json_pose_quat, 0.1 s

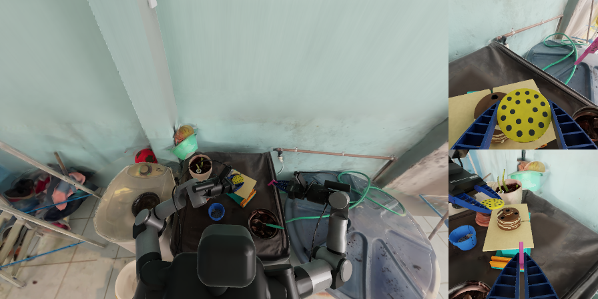R 442 -292 249, 50 78 -38, 84 -54 0, 5. L 478 -96 214, 51 -76 -41, -78 -61 17, 61. Camera -51 -15 1063, 67 0 -75, 2 -100 1
{"right": {"position": [0.442, -0.292, 0.249], "rotation": [0.268, -0.727, -0.400, -0.490], "gripper": 0.005}, "left": {"position": [0.478, -0.096, 0.214], "rotation": [0.302, 0.773, -0.324, 0.454], "gripper": 0.061}}

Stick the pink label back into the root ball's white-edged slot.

{"right": {"position": [0.443, -0.292, 0.249], "gripper": 0.000}, "left": {"position": [0.500, -0.098, 0.209], "rotation": [0.259, 0.765, -0.331, 0.487], "gripper": 0.020}}
